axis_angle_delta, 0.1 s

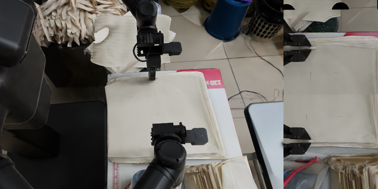R 436 -189 46, 0 0 -100, -2 -100 0, 9. L 425 162 44, 0 0 -100, -1 -100 0, 9. Camera 348 -342 886, 3 44 -90, 100 -7 0

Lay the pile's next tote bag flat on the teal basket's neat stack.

right position: 0.0 0.6 3.8; rotation: 0.94 -0.25 0.25 0.5; gripper: 0.0
left position: 0.1 -0.5 3.9; rotation: -0.77 -0.48 -0.41 0.6; gripper: 0.0
